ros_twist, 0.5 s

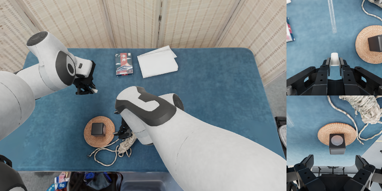R 393 121 138, -3 70 -71, -100 -4 0, 85. L 547 249 153, -3 -21 -98, -99 11 0, 18. Camera 220 -9 858, 39 2 -92, 4 -100 -1

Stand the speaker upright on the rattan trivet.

right_twist: {linear: {x: 0.014, y: -0.089, z: 0.086}, angular: {x: -0.03, y: -0.01, z: -0.03}}
right_gripper: {position: 0.085}
left_twist: {linear: {x: -0.011, y: -0.022, z: 0.004}, angular: {x: 0.02, y: 0.00, z: -0.05}}
left_gripper: {position: 0.000}
